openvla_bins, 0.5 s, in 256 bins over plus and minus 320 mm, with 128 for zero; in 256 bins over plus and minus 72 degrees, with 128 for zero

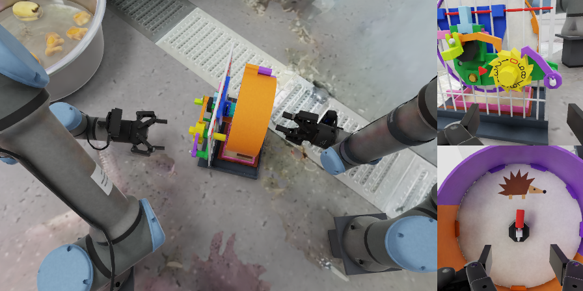R 204 -79 857, -93 -35 8, -13 55 83, 62. L -172 -35 868, 99 8 15, -3 95 -31, 88. Camera 973, 3 -34 -94

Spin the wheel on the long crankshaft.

done
